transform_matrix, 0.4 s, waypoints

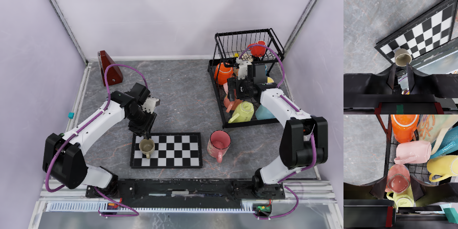R 402 -246 136, 65 18 -74, 24 -97 -3, 72. L 198 162 136, 9 -24 -97, -44 -88 18, 33. Camera -171 20 942, 50 3 -87, 1 -100 -3
right matrix: 0.719 0.241 0.652 0.402 0.161 -0.970 0.181 -0.246 0.676 -0.025 -0.736 0.136; gripper: 0.072
left matrix: 0.892 -0.444 0.090 0.198 -0.413 -0.878 -0.243 0.162 0.187 0.180 -0.966 0.136; gripper: 0.033

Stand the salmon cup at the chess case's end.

right matrix: 0.658 0.166 0.735 0.405 0.020 -0.979 0.204 -0.225 0.753 -0.119 -0.647 0.217; gripper: 0.031
left matrix: 0.921 -0.358 0.153 0.214 -0.262 -0.861 -0.435 0.143 0.288 0.360 -0.887 0.165; gripper: 0.034
